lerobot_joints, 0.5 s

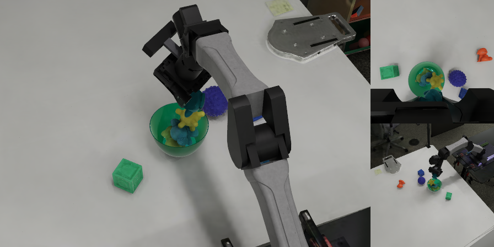R joints -1 146 139 -58 -10 -32, 557 -4 200, 42 16 -89, 52 -85 9, 49. Camera -218 304 1105, 60 -23 -77, -36 -93 0
{"j1.pos": -1.0, "j2.pos": 145.7, "j3.pos": 138.9, "j4.pos": -58.4, "j5.pos": -9.7, "j6.pos": -31.6, "grip.pos": 66}

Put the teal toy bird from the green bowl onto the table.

{"j1.pos": -1.4, "j2.pos": 143.2, "j3.pos": 134.6, "j4.pos": -56.8, "j5.pos": -9.6, "j6.pos": -31.9, "grip.pos": 59}
